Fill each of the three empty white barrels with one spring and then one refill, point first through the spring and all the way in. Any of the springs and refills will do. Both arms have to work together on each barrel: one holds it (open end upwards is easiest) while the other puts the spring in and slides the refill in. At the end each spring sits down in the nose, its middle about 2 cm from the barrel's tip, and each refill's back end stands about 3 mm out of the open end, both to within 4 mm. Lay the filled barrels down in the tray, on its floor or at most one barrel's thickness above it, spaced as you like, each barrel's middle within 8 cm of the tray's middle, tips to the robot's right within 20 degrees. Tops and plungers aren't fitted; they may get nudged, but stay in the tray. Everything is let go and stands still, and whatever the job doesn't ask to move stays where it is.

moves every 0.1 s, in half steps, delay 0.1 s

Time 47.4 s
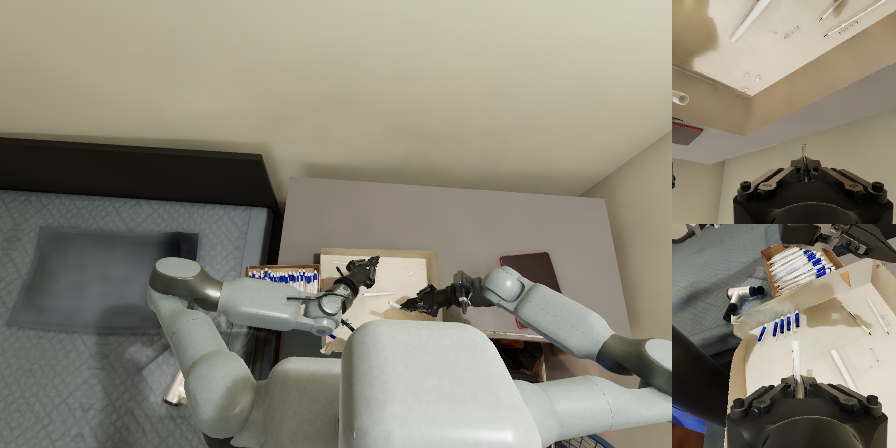C569 R545789299427569495520528594009e645682244 L530775335557552564426498567003e402715298

R474478542506508517492 L488456509511490483497
R472470551506510521492 L488446513514490481497
R475474546506510519492 L488454511513490485497
R477474548506508519492 L488456511513490485497
R476468554506508521492 L488448513514488481497
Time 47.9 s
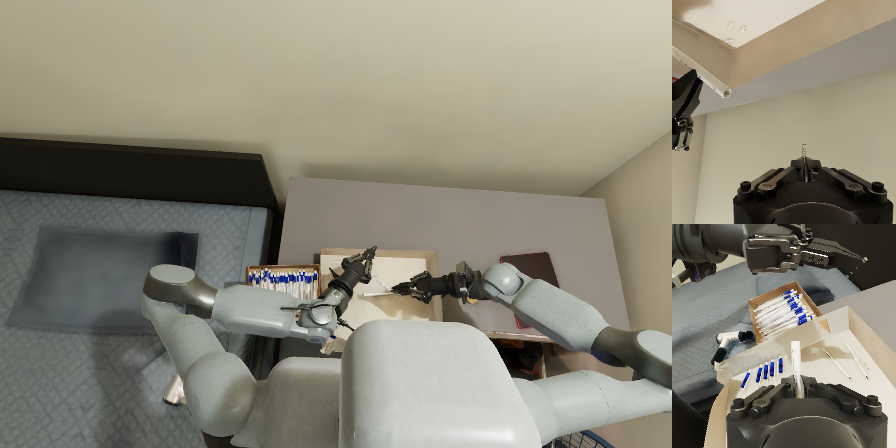C569 R538781311416554505523527593009e644683249 L527762339557535575420502560004e399717294

R478472550504506520492 L486454513513490483497e493518477
R476464560505506524492 L484444513514488481497e495522476
R475452577508508529492 L479430519519484476497
R477446586510508531492 L482424520521484475497
R477448584511506532492 L484428520521484475497
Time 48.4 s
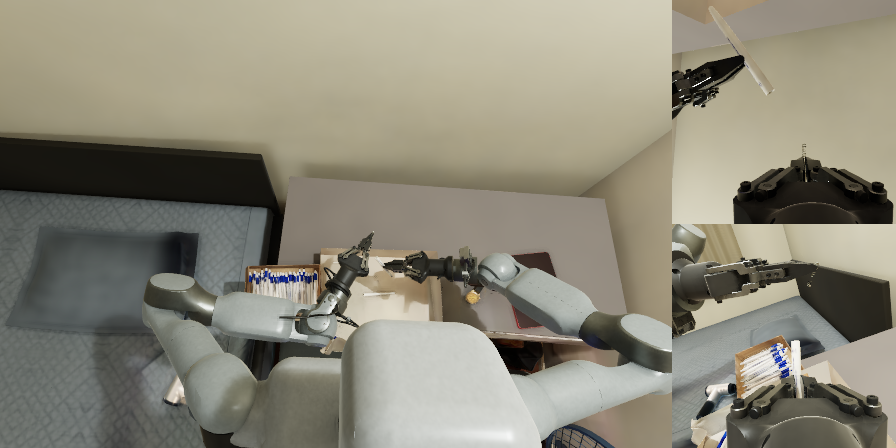C569 R532770328407533515524526593009e641687257 L523745344551511585414509551004e399722290

R476446583510504531492 L482428524521484475497
R478446580508504531492 L482430524521484475497e516540478
R480448563507504525492 L492450530518486478497e522544477
R486462540506504517492 L499478533511488483497
R489466525505504513492 L502488530508490490497
